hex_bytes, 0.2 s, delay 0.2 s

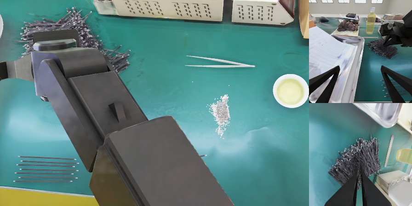R -228 766 272, -22 89 41, -4 -42 91, 7. L -384 718 130, 10 38 92, 99 0 -10, 99. Camera 813, -10 96 25, 100 10 0

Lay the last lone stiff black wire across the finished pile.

6E574C6CE8BB7FF7EBCCC800800800800800800024
